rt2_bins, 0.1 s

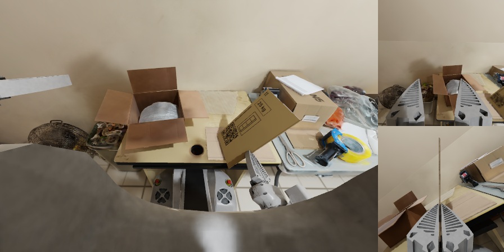R 45 -198 108, 99 11 -2, 8 -83 -56, 3. L 15 337 416, 94 1 -35, 2 -100 2, 119. Base. Head 0 45. Camera -240 24 550, 70 1 -71, 1 -100 0

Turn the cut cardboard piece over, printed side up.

0 128 131 124 141 130 127 255 128 128 128 128 128 128 2 128 128 128 128 128
